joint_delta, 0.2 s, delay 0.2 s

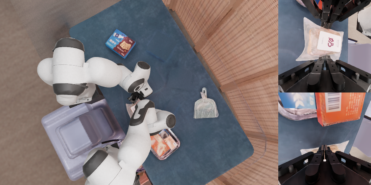R joints 2 4 22 -154 35 140 30, 290 -52 63, -34 27 -90, -93 -20 29, 1. L joints -26 5 2 -155 -51 136 49, 271 36 60, -36 -43 -83, -86 -20 47, 2. Camera 272 -45 1383, 4 9 -99, 92 -39 0

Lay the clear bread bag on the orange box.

R493462494495491460504499 L494471495502517484463499
